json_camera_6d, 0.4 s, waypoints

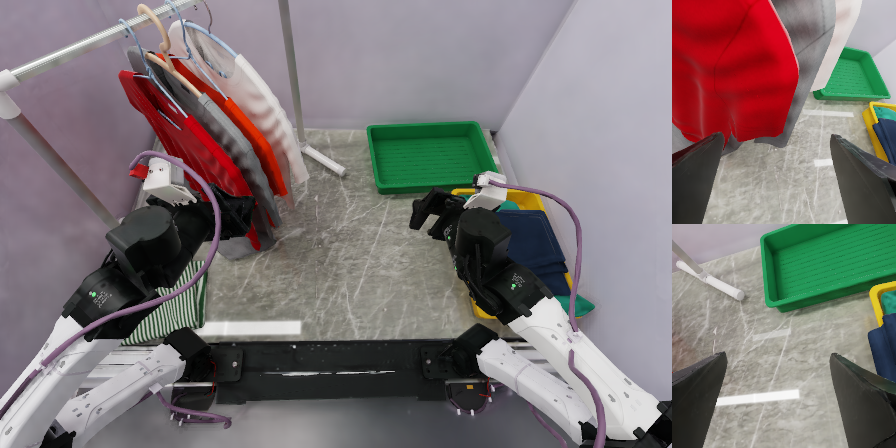R 212 -35 714, -2 -71 70, 96 19 22, 87. L -195 -40 618, 23 -73 65, 91 -9 -41, 87. Camera 855, 2 -51 -86
{"right": {"position": [0.212, -0.035, 0.714], "rotation": [0.290, -0.675, -0.678, 0.957, 0.188, 0.222], "gripper": 0.087}, "left": {"position": [-0.195, -0.040, 0.618], "rotation": [-0.357, -0.682, -0.639, 0.906, -0.087, -0.414], "gripper": 0.087}}

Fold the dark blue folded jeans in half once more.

{"right": {"position": [0.242, -0.040, 0.735], "rotation": [0.372, -0.682, -0.629, 0.920, 0.361, 0.153], "gripper": 0.074}, "left": {"position": [-0.195, -0.040, 0.618], "rotation": [-0.357, -0.682, -0.639, 0.906, -0.087, -0.414], "gripper": 0.087}}
